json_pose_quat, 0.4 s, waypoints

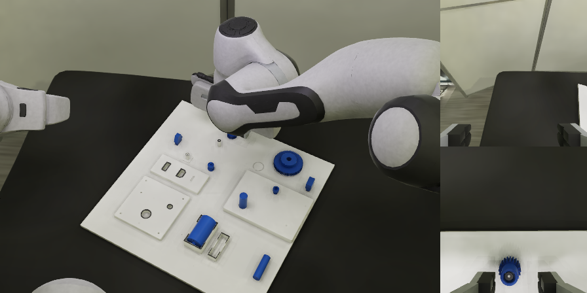R 634 100 38, 0 0 -100, -41 -91 0, 36. L 518 482 209, 71 0 -71, 0 -100 0, 76. Camera -125 64 955, 61 5 -79, 9 -100 0
{"right": {"position": [0.634, 0.100, 0.038], "rotation": [0.000, 0.977, -0.211, 0.000], "gripper": 0.036}, "left": {"position": [0.518, 0.482, 0.209], "rotation": [0.002, 0.924, -0.002, 0.383], "gripper": 0.076}}

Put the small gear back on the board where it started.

{"right": {"position": [0.639, 0.105, 0.030], "rotation": [0.002, 0.978, -0.210, -0.001], "gripper": 0.038}, "left": {"position": [0.518, 0.481, 0.209], "gripper": 0.078}}
